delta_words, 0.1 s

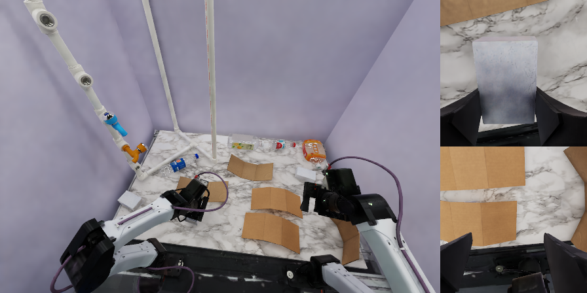R 366 640 288, 9 85 52, 97 3 -22, 89. L -104 784 332, 14 89 43, 94 1 -33, 60. Camera 851, 1 73 69, 100 -2 0

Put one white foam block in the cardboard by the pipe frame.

R right 0 tipaway 0 L right 2 up 5 away 12 ccw 1 close 7
